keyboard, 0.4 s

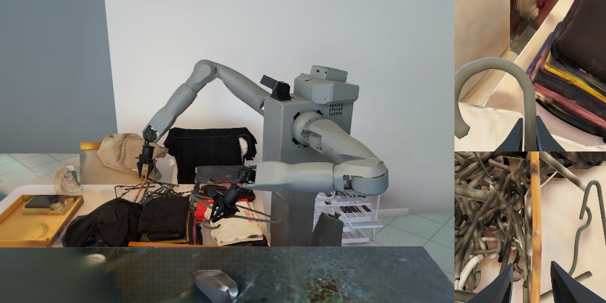R -424 823 1887, -14 89 -44, -99 -14 3, 34. L -52 769 1358, -62 77 -16, -51 -24 82, 11. Base. Head -6 64. Camera 963, 0 34 94, 100 0 0

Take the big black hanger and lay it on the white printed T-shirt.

R> d1 r1 s4 x1 L> d8 f13 s15 x11
